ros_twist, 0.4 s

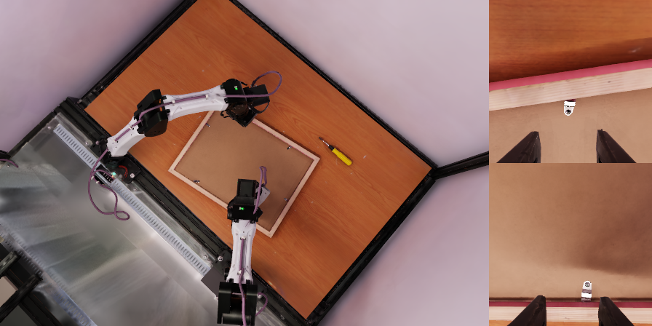R 184 -163 58, 12 9 -99, 6 -99 -9, 30. L 416 60 55, 9 -4 -100, 3 -100 4, 32. Camera 110 -227 1357, 14 13 -98, 67 -74 0

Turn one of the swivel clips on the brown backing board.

right_twist: {linear: {x: -0.003, y: -0.009, z: -0.040}, angular: {x: -0.11, y: 0.16, z: -0.06}}
right_gripper: {position: 0.030}
left_twist: {linear: {x: 0.014, y: -0.009, z: -0.039}, angular: {x: 0.03, y: 0.08, z: 0.01}}
left_gripper: {position: 0.031}
